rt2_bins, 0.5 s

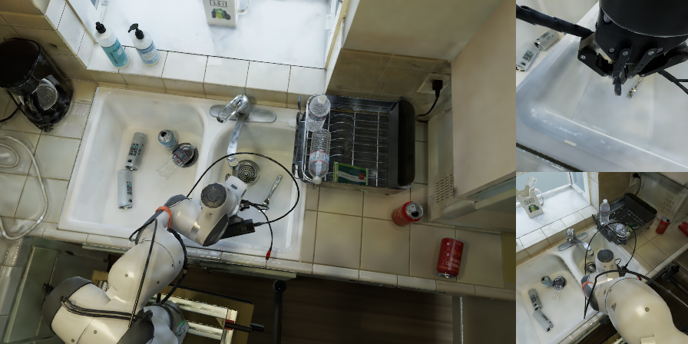R 410 -166 -25, 9 -7 -99, 38 -92 10, 13. Camera 175 -305 1289, 29 6 -96, 21 -98 0

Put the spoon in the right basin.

0 133 110 74 133 148 132 254
